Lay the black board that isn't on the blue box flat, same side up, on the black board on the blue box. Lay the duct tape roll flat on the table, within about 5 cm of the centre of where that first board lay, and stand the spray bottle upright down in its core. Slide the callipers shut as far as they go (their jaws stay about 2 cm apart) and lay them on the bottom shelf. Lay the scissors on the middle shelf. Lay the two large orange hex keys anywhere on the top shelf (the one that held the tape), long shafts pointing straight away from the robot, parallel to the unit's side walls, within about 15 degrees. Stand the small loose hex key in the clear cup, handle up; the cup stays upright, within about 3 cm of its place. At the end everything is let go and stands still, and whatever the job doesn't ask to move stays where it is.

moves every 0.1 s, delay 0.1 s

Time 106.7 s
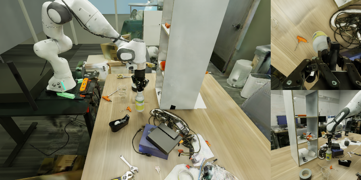C536 R508658466503600499581496441032e405529475

R492499545499491496490
R493498537499492497490
R493496538498492496490
R493494540498493496490
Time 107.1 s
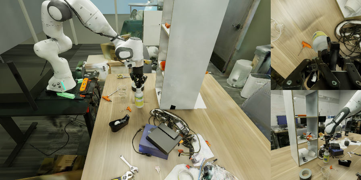C536 R506658477506600499585494447032e404527478

R493494545498492495490
R494494537498494496490
R493492538498494496490e491489522
R493490539499494495490e490488523
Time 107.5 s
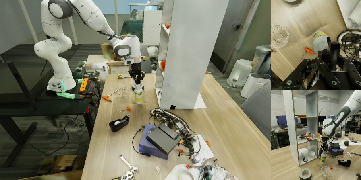C536 R505658489510599499588490454032e403525482

R492489543499494495490
R493490534499496496490
R491487534499496495490
R490484534499496494490
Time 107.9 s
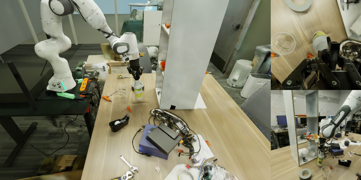C536 R502656502515599499591486461032e400522488

R489481539500496493490
R490483532500497495490
R490486535500495494490
R491489538500492494490
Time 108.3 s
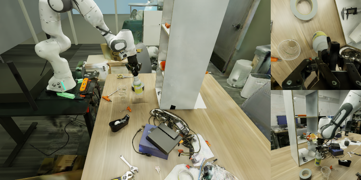C536 R500653511519598500592482465032e397520492

R491491544501490493490
R492493537500492495490
R493495538501491495490
R495496540501489494490
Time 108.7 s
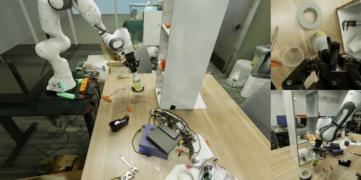C536 R497651522524597502594478473032e394518495

R496498543501487494490
R497499537501489495490
R498500533501490496490
R500500529501491496490
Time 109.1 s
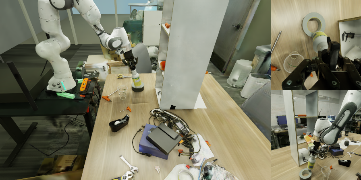C536 R494651534528596506595473486032e394518498

R502501526501492496490
R502502524501493497490
R503503521502495498490
R504503517502496498490
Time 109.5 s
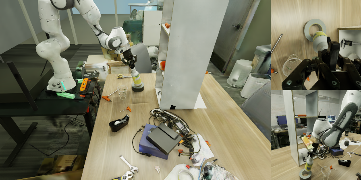C536 R493651540530595508595470493032e394518499

R505503515502496498490
R506504514502497498490
R505504515502497498490
R505504515502497499490
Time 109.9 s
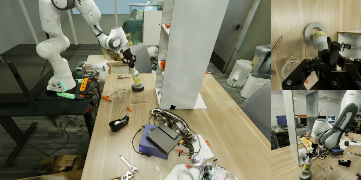C536 R492652543531594510595469497032e395518499

R506503512502498499490
R507502509
R507502507
R507502506
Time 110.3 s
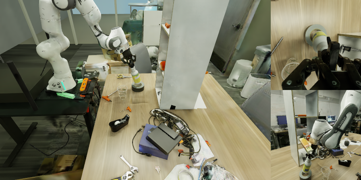C536 R492652545531594510595469499032e395518500

R507502506
R507502505
R507501504
R506500503
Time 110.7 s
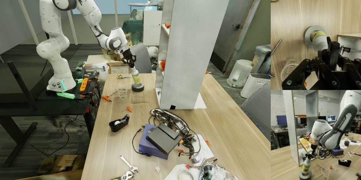C536 R493652546532594512595468499032e396519500

R504500501
hold
hold
hold
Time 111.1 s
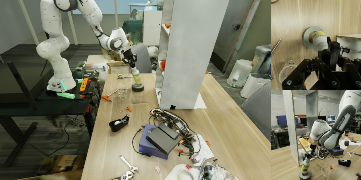C536 R494653546532594512595468499032e397520499

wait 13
R498499501
R498498502
R498501502
R498504501
R499507500
R499510499
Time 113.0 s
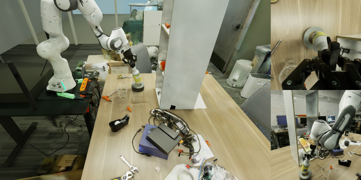C536 R494653547532594512595468499032e398520500

R500512500
R500510501
R500511503
R501512503
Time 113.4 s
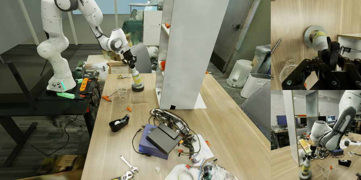C536 R493655546532594510595468499032e398520500

R500514503
R501512502
R500512502
R499511501
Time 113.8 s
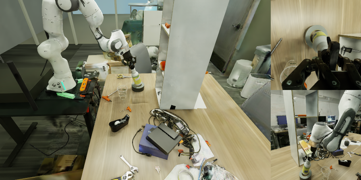C536 R492657546532594510595468499032e400521501

R498510501
R496509501
R494508501
R493507501
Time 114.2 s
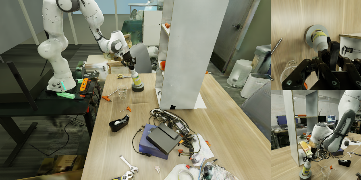C536 R491659546532594511595468499032e400521501

R493506500
R493505499501500501490
R497505500500500503490
R500506501499500505490
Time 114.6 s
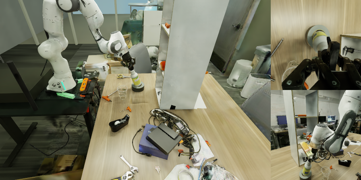C536 R491659546532594511595468499032e400521501

R503506502498500507490
R503506501499499506490
R506508502499499506490
R507510502499499507490
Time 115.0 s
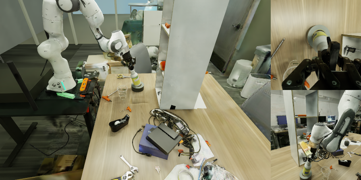C536 R491659546529595509596471498032e401521501

R509511503499499508490
R510512503499498508490
R510513503499498508490
R507512503499498507490
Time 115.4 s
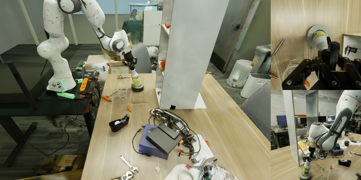C536 R493659547525596508597475498032e402522500

R507512503499499507490
R507512503500499507490
R508512504500499508490
R509512504500498508490
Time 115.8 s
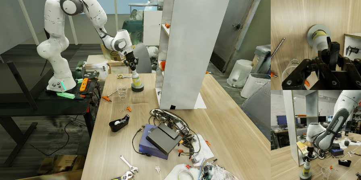C536 R495661547522597506598479499032e405524500

R509513504499498509490
R508512504500498508490
R508512504500499508490
R508513504500499508490
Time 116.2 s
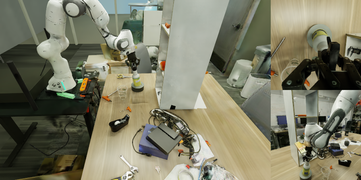C536 R498662548517598504599483499032e408527499

R508513504500498508490
R508513505500498508490
R508513506500498509490e518515502
R508512506500498508490
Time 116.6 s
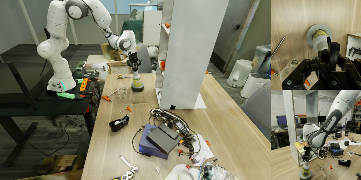C536 R500663548513599502599487499032e411529499

R508512506500498508490
R508513506500498508490
R508514506500499508490
R508514506500499508490
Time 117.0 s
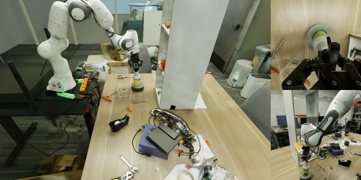C536 R502665549509600501600491499032e414531500

R508514506500498507490
R508514506501498507490
R508514505501498507490
R506513505501498506490
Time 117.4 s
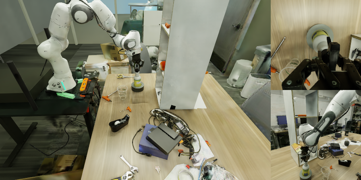C536 R504667550505600499600495499032e417534500

R505510505501498505490
R503509504501498504490
R502507504501498504490
R501506503502498503490
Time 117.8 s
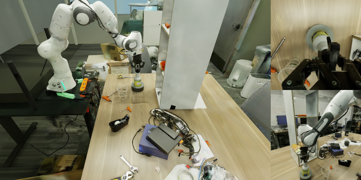C536 R504668550503600499600497499032e419536501

R501505503502499503490
R501505502502499503490
R500504502
R500503503
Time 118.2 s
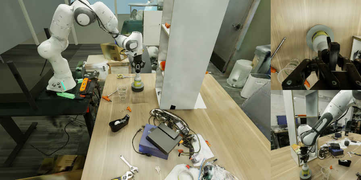C536 R505669550501600500600499500032e419537501

R499502503
R498500502
R498500501
R498500500
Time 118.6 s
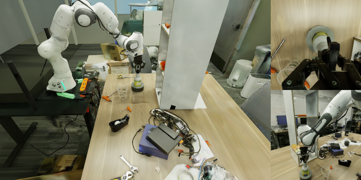C536 R505669551500600501600500501032e420538501

hold
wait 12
R498500500499500500528
R498500500499500500528
R499500499499500500528
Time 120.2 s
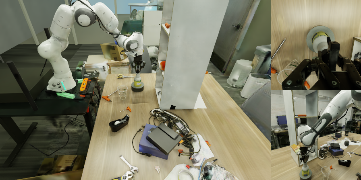C536 R505670551500600501600500501035e420538501

R500498499500500499521
R502497500500500499512
R503497500
R503497500
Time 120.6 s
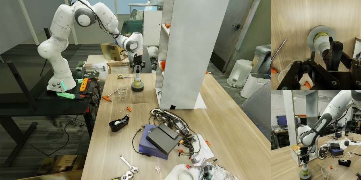C536 R504670551499600501600501501059e420538501

R503497500
R502498500
R502499500
hold
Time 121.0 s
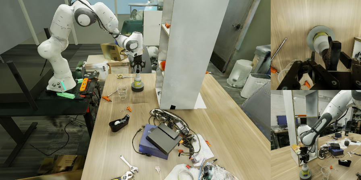C536 R504669551500600501600500501059e420537501

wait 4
R501476500
R500452500
R498434505498497500500
R493425508497494501500
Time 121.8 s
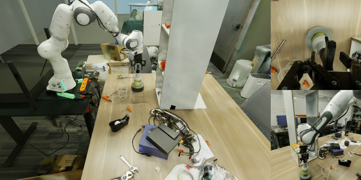C536 R506664552502600501600498501059e418535501

R487443519494486501500
R483465529492479501500
R481489535492475501500
R483503537491473500500
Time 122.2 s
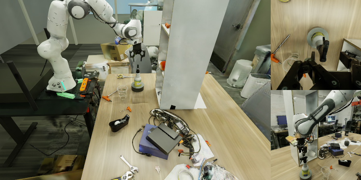C536 R503647558504600496599497513059e410528503

R485513534491472500500
R487519533492471500500
R488528530493471501500
R490535529494470501500e516517518
